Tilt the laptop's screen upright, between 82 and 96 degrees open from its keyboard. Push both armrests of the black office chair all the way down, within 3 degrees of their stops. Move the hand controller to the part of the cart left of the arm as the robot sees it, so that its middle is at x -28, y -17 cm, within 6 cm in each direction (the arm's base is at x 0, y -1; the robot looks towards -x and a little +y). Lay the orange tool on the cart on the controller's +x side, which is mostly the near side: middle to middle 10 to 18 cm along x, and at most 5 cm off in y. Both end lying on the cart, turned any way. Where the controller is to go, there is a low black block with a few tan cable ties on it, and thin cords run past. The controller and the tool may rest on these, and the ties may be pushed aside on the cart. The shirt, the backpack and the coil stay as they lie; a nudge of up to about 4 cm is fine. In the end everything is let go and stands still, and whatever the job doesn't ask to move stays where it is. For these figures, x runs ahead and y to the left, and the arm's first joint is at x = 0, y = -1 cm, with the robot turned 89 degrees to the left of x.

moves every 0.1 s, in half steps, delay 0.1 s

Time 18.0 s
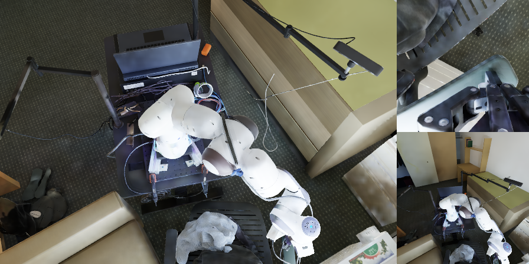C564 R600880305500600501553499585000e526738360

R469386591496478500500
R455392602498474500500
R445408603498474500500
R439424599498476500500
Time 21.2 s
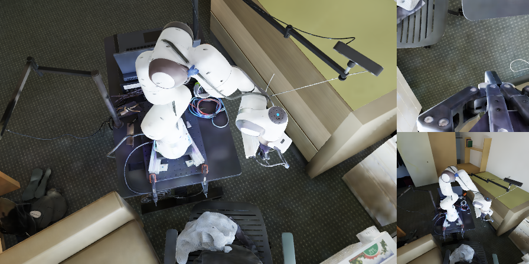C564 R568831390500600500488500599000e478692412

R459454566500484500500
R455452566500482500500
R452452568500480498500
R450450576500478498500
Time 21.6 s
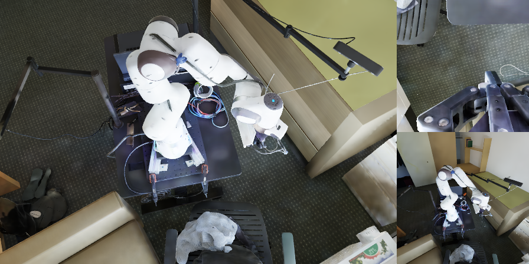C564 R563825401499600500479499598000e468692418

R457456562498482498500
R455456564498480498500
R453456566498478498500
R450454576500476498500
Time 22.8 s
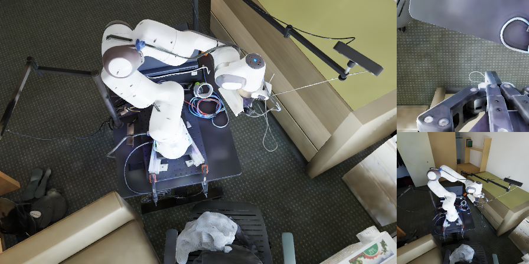C564 R546810432499600499450500587000e435700421

R453466560500484498500
R451466562500482498500
R449464563502482498500
R444462571502480500500e437538485
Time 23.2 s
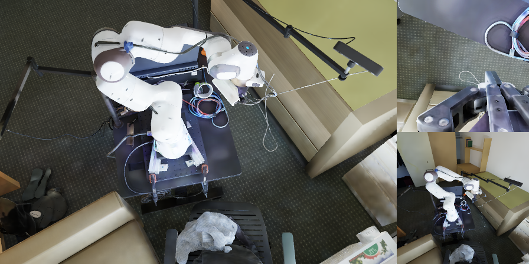C564 R540805442500600500442500581000e428704418

R453466560502482500500e446534489
R451464562500480500500
R449464563500476500500
R444462573500472500500
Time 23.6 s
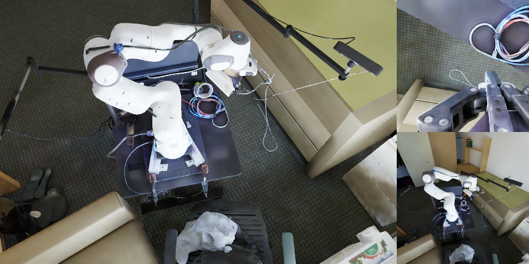C564 R534802450500600499435500576000e422707416

R453466562502478500500
R451466564502476500500
R447466565502474500500
R440464573502468500500
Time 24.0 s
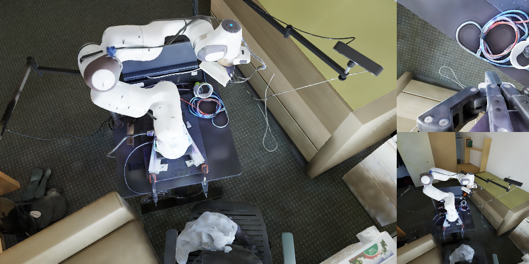C564 R526797460500600500425501566000e419710411

R449470561500474500500
R447470563500476500500
R445472565500476502500
R438470573500476502500
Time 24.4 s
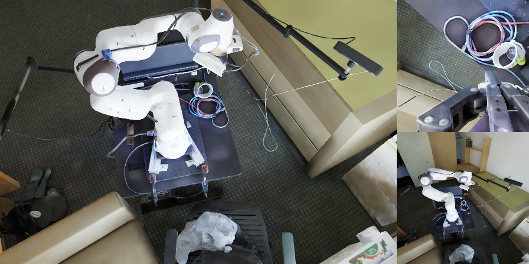C564 R520795468501600499418501557000e417711407

R447474559500480502500
R443476559502480502500
R439478563502480502500
R430480569500476502500
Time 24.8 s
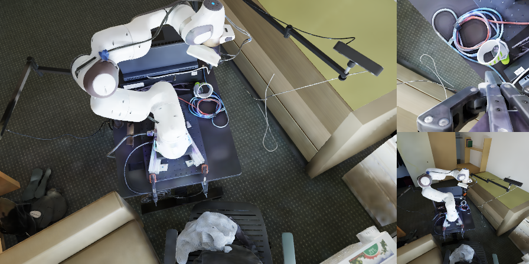C564 R511791479502600500411501546000e417711404

R441482559500480502500
R437484561500478504500
R435486563500476504500
R428486570500472506500
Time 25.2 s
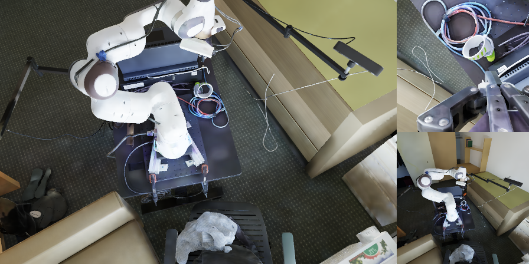C564 R504790486503600500407502538000e417712402

R441490557500478506500
R449490559500480506500e515486515
R455490566498484506500
R456490578498482506500
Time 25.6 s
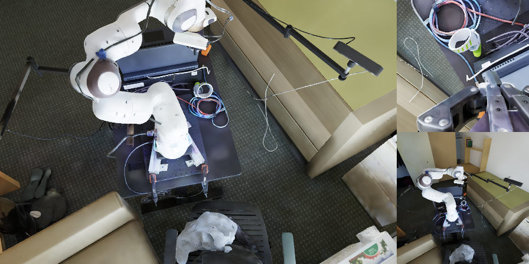C564 R495789495503600500404502526000e419710402

R459488588498482506500
R465486596500484506500
R473484599500486506500
R473484599502488506500
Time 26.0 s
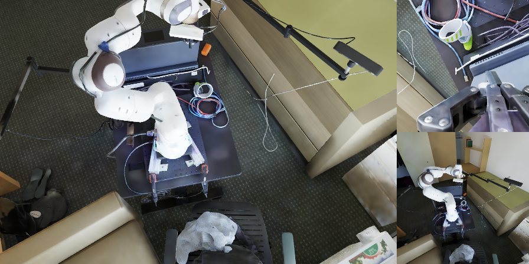C564 R491787505502600499402503519000e422707407

R476486583502490506500
R478488575502492504500
R478488569504494504500
R479490567504494502500
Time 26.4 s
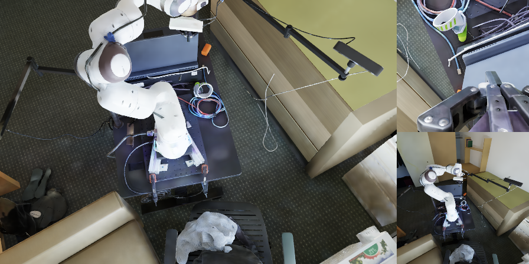C564 R489786512501600498401501514000e426705411

R479490563504496502500
R481490559
R483490555504496502500
R485490553
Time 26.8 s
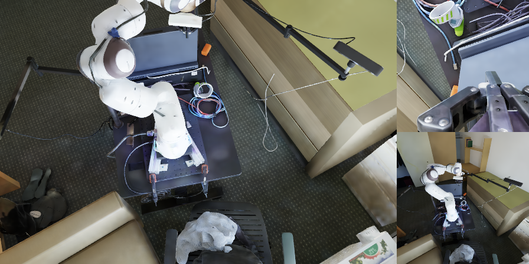C564 R487786516500600498401501512000e428703413

R485490551
R485488549504498500500
R486490545
R488490539
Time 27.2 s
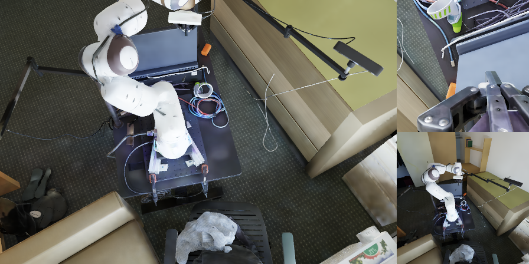C564 R486786518500600498401500511000e430702415

R490490536
R492490532
R494490530
R495490526
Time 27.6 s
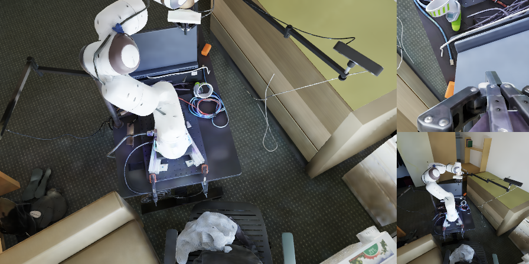C564 R486786519500600498401500511000e430702415

R495490526
R495490524
R495490524
R508492502
R521496479
R536502456506504500540
R548510430508506502540
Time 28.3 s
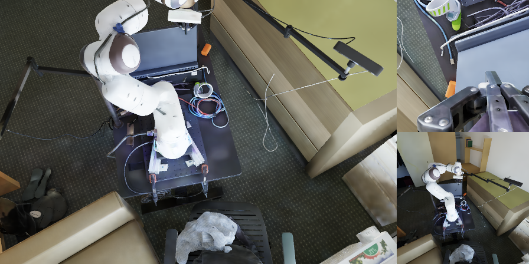C564 R489785517499600499401499512009e430702414

R548516422508508500540
R546522418512512503540
R540522424514516501540
R534520430516518501540
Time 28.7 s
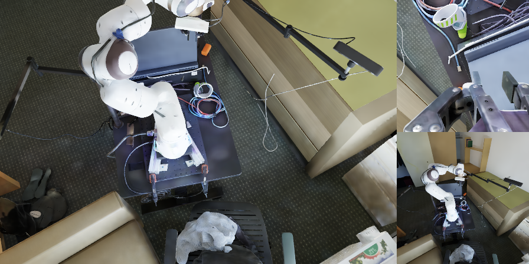C564 R495788508496600502402496518041e429703411

R529516439516516501540
R518510455512510499538
R516508463510508499529
R512508469510506499519
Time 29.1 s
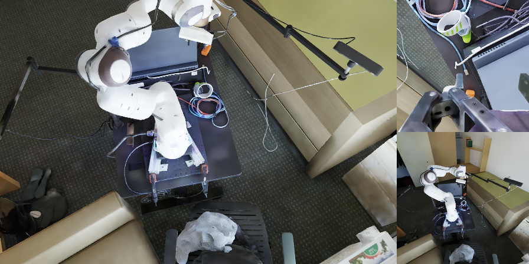C564 R499790502495600507404493526078e425705407

R512508471510506499510
R511508473510504501500
R509508474508504500500
R509506476508504500500
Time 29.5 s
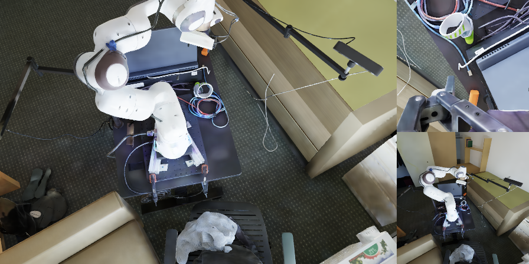C564 R501791498494599509405492530088e423706406

R509506478508504498500
R507506480508502498500
R503504484506500498500
R501502488506498498500
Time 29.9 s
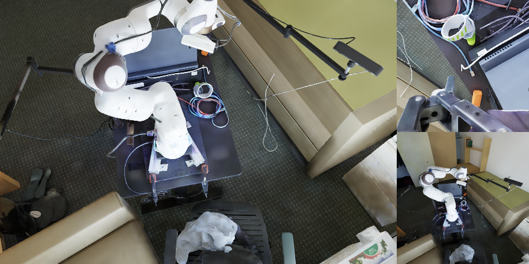C564 R502791496494599510405491531088e423707405

R498500492506498498500
R498500494506498498500
R498502494506498498500
R500502494
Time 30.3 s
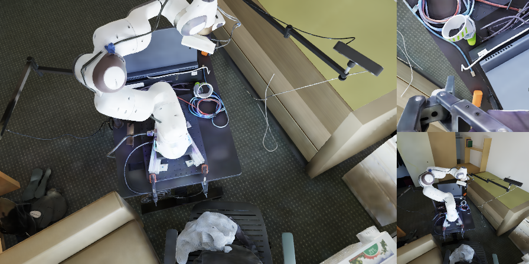C564 R502791496495599511405491531088e422707405

R500502494
R500500494
hold
hold
